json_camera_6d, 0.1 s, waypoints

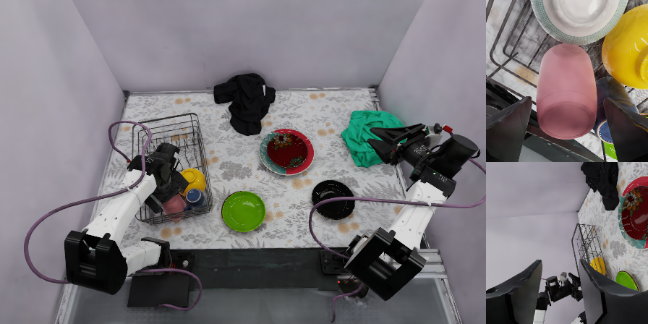R 369 -75 790, -45 -66 60, 15 61 78, 42. L -239 121 923, -22 31 92, 67 -64 38, 80. Camera 960, -3 -51 -86
{"right": {"position": [0.369, -0.075, 0.790], "rotation": [0.881, -0.442, 0.170, 0.155, 0.608, 0.779], "gripper": 0.042}, "left": {"position": [-0.239, 0.121, 0.923], "rotation": [-0.711, -0.700, 0.064, 0.667, -0.643, 0.376], "gripper": 0.080}}

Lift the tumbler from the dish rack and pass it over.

{"right": {"position": [0.369, -0.075, 0.789], "rotation": [0.877, -0.448, 0.174, 0.157, 0.610, 0.777], "gripper": 0.042}, "left": {"position": [-0.240, 0.122, 0.923], "rotation": [-0.702, -0.710, 0.058, 0.674, -0.636, 0.376], "gripper": 0.081}}
